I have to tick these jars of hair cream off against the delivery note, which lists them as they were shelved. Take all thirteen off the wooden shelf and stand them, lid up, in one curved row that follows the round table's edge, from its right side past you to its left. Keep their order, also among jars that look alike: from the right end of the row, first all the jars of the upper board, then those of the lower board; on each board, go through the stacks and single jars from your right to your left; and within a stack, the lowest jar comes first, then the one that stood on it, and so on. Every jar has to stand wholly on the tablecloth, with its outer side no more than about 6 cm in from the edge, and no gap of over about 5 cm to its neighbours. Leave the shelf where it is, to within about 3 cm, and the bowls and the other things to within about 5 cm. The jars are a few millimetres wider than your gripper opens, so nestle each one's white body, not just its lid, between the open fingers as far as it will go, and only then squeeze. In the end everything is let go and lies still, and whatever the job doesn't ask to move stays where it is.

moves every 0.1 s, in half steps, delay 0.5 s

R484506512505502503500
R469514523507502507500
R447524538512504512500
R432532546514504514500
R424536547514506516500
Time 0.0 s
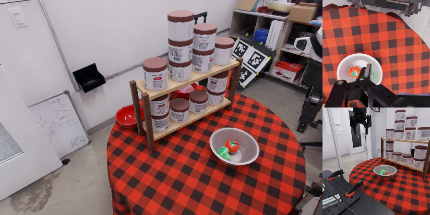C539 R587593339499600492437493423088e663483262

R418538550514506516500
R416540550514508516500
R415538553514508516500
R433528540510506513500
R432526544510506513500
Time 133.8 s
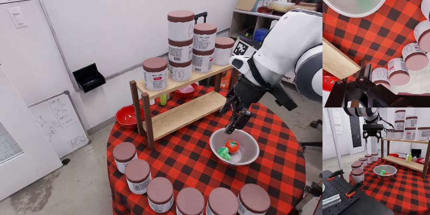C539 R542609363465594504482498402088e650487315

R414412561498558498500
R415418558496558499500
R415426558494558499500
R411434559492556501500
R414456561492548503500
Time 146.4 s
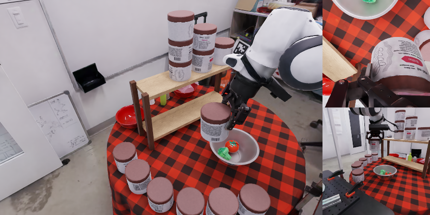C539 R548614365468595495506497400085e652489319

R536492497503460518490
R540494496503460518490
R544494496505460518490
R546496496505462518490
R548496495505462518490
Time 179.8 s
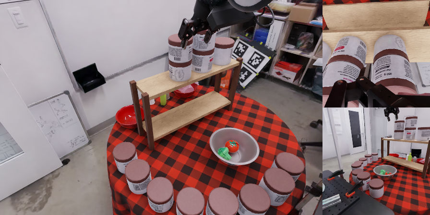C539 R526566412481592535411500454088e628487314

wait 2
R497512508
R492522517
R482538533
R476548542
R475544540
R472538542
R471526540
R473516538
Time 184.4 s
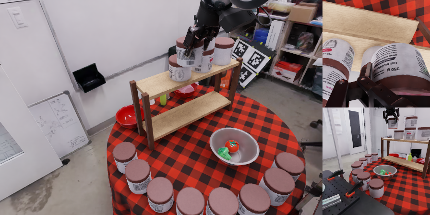C539 R529572405476595520429497430086e631487314

R583538484514488498490
R589548489512488500490
R578540497512492500490
R583540502512492500490
R585542504512492500490
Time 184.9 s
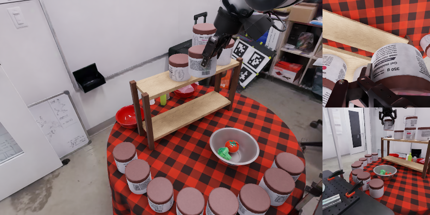C539 R539577396474595515440496420086e632482301

R591546503512492500490
R579536505512494500490
R581536503512494500490
R585538502512494500490
R593542501512492500490
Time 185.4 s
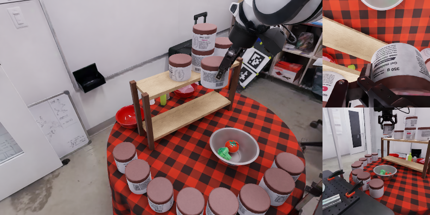C539 R550587394472595513447496415086e631481296

R583532502512496498490
R585534502512496498490
R589534501512494500490
R597540500512494500490
R585532500512496500490
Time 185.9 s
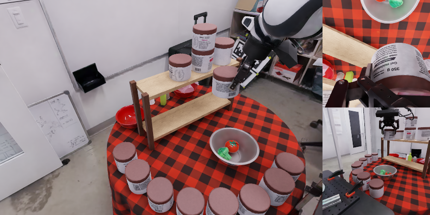C539 R562597393470595511453495412086e632481295

R589534499512496498490
R589534499512494500490
R597540498512494500490
R587532502510496499490
R589536501510496499490
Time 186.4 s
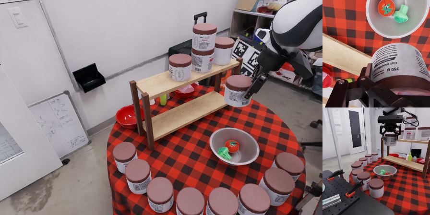C539 R575606392468594510459496409086e634480296

R591538501510496499490
R599544500510494501490
R585538500508496501490
R589540499508496501490
R591540499508496499490
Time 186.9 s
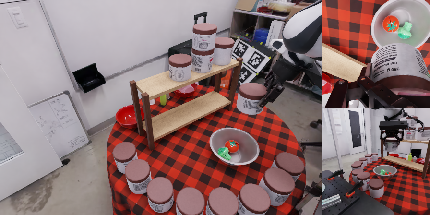C539 R586613390467594509463496407086e635481297

R601544498508496499490
R587536498508498499490
R590536495508498499490
R592538495508496499490
R600542492508496499490
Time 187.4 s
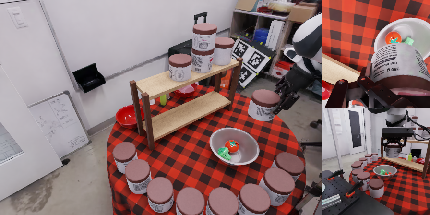C539 R598620389465593508469497405086e638481301

R586534494508498499490
R586540492508498499490
R585546490508496499490
R591554487508496499490
R575544487506498499490e520512529
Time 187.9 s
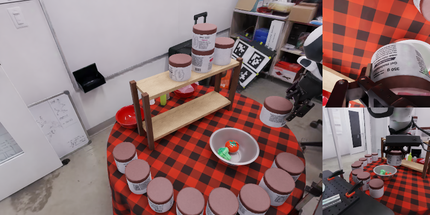C539 R612628388463593507473497404086e642483307

R567554486e522520539
R557562490506498499490
R550570493506498499490
R539582492506498497490
R531592492
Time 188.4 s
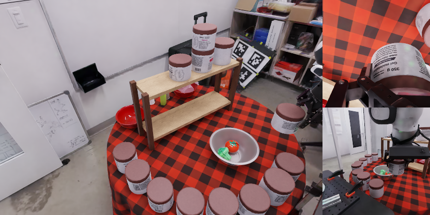C539 R625637386462592507477498403086e648486313

R525588492
R519584493
R516574496506504499490
R512564498506504499490
R512550498506504499490
